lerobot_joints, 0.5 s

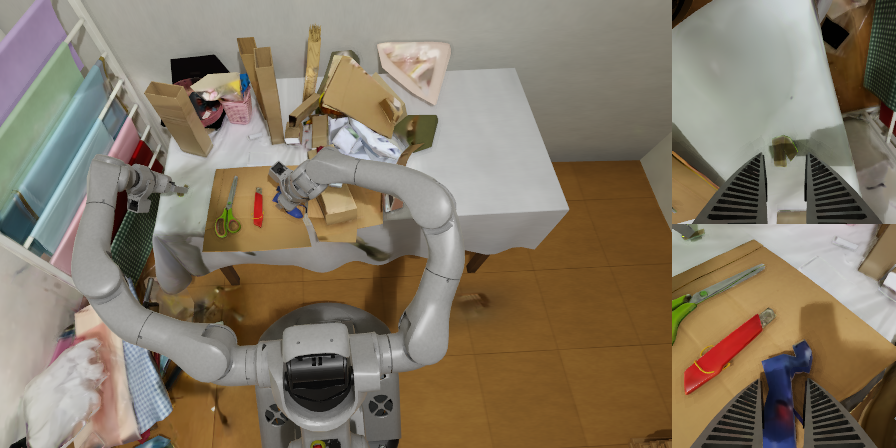R joints 80 -19 -116 -94 151 -48 -30, 536 89 58, 37 28 -89, 68 -73 6, 46. L joints -77 65 125 -71 113 -58 44, 634 456 29, 43 -19 -88, 40 91 0, 45. Camera -147 -30 1165, 47 -3 -88, -8 -100 -1
{"right_j1.pos": 80.5, "right_j2.pos": -18.8, "right_j3.pos": -116.0, "right_j4.pos": -94.2, "right_j5.pos": 151.3, "right_j6.pos": -48.0, "right_j7.pos": -30.1, "right_grip.pos": 39, "left_j1.pos": -76.9, "left_j2.pos": 64.7, "left_j3.pos": 125.2, "left_j4.pos": -71.1, "left_j5.pos": 113.4, "left_j6.pos": -58.1, "left_j7.pos": 44.0, "left_grip.pos": 37}

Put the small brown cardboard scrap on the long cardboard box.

{"right_j1.pos": 80.5, "right_j2.pos": -18.8, "right_j3.pos": -116.0, "right_j4.pos": -94.2, "right_j5.pos": 151.3, "right_j6.pos": -48.0, "right_j7.pos": -30.1, "right_grip.pos": 8, "left_j1.pos": -76.2, "left_j2.pos": 65.3, "left_j3.pos": 125.2, "left_j4.pos": -71.8, "left_j5.pos": 112.9, "left_j6.pos": -57.7, "left_j7.pos": 43.0, "left_grip.pos": 38}
